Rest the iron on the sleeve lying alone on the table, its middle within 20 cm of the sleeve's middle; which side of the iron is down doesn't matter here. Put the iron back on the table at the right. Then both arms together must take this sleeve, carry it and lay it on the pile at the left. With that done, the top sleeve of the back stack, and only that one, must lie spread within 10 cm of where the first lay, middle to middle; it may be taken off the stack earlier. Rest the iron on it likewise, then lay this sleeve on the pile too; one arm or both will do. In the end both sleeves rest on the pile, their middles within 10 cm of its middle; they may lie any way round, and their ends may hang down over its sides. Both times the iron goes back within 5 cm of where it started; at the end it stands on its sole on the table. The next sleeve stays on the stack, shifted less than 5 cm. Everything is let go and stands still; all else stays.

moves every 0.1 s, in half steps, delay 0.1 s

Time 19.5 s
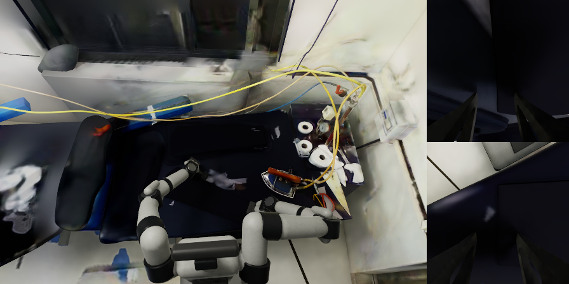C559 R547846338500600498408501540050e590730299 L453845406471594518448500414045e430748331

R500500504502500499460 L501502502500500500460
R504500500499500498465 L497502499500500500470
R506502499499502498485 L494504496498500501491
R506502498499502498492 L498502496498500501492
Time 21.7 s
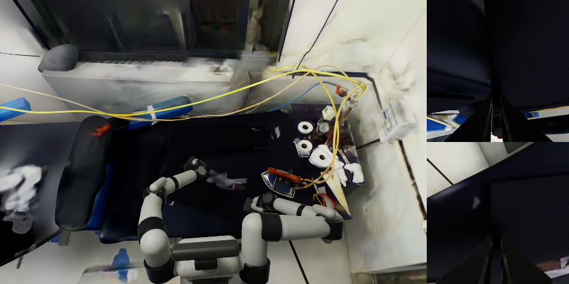C559 R541834341499600499409499541009e591724297 L452831404442579520453488413008e435742333

R442384501501508502492 L504360515511510535493
R434386494502512504492 L492360521507514517493
R419400483501516506492 L465376524503516507493e471388488
R406414473499518507492 L443396524500516504493e470394480
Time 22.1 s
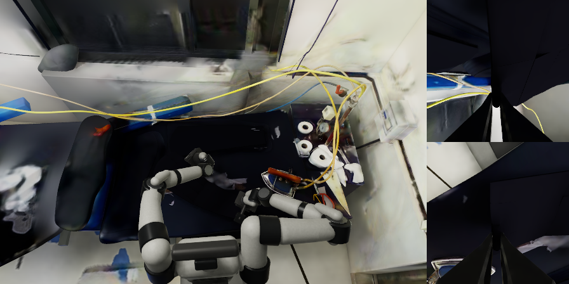C559 R528812340496600500412496547009e590714295 L453805407430565530448484416008e436727334

R394448467497520508492 L444432526501520502493
R388472472499520509492e475516559 L451460528503522501493
R379488467498518512492e461532582 L450490519498522501493
R376486479502516510492 L446498517498522501492
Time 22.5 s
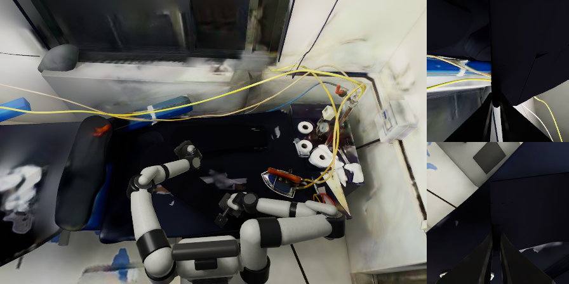C559 R508804333491600498421495561009e587716301 L441794413434564540438484423008e429713330

R370490482501518513492 L450494521501524502492
R369496465495516513492 L450496519501524502492
R370500462493516514492e402574601 L451498517501524502492
R370500462492516512492e383574592 L450496515501524502492
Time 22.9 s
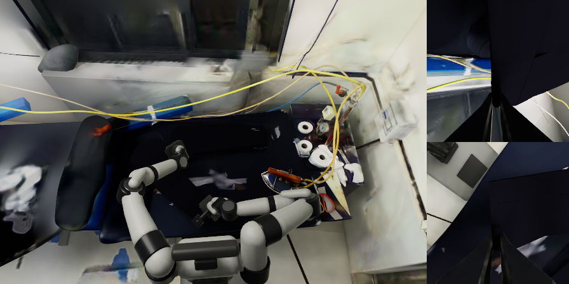C559 R484802330483599501433488573009e574730319 L430794416441564550427484434008e422711326

R367496468496516511492 L452496514501524502493
R361494470497516512492 L452494514501522502493
R359494471496516515492 L450496515501522502493
R360492473494516516492 L446492517502522504493
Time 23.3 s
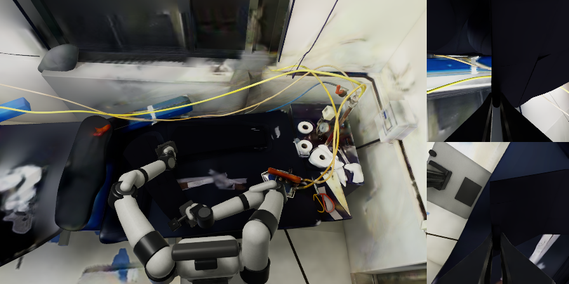C559 R459804325478598500445488582009e550745333 L421794419451564559416484447008e416709322

R360490473493518514492 L446494512502522504493
R359488476493518514492 L447494510501522502493
R357488477494516516492 L449494509499522503493
R359488480493518514492 L447496508499522503493
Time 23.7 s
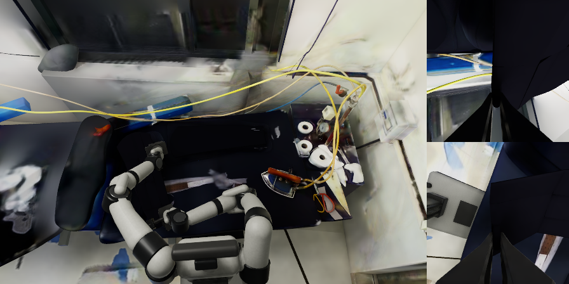C559 R433804322471596500458487590009e524757333 L411794421460563566409484461008e412708319

R366490481492518512492 L452500505500522500493
R367484485493518514492 L454506505498520501493
R389498485492514512492 L461524500494516501493
R406508488496510511492 L471536497491514499493
